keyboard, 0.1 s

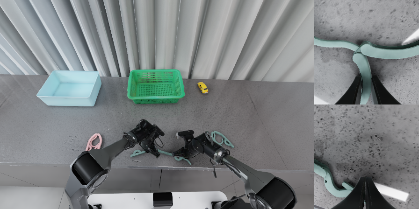R 154 774 291, -13 98 14, 97 10 23, 0. L -38 774 319, -2 100 0, 70 1 -72, 11. Camera 788, 1 78 63, 100 -2 0

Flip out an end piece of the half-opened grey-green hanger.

R> a1 s2 q2 L> x11
